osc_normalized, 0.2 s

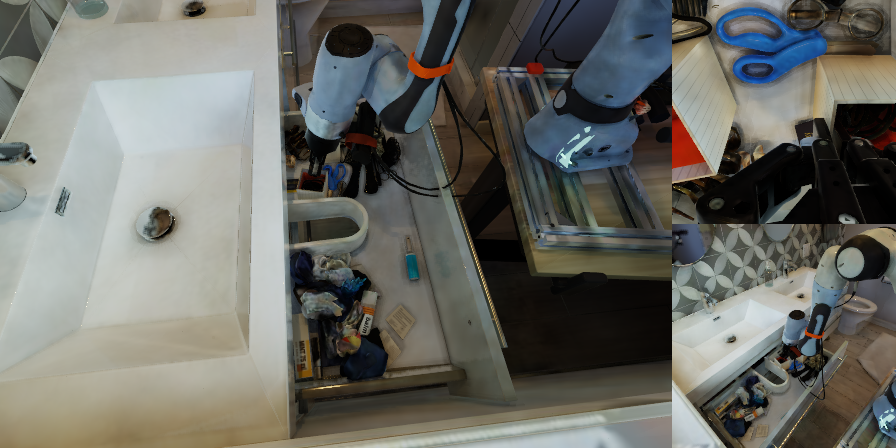R 547 56 -186, 21 -2 -98, 11 99 1, 3. Camera 473 512 435, 2 -45 -89, -100 -5 0

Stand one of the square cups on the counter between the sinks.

[-0.096, -0.012, 0.151, 0.011, 0.025, 0.001, 0.99]
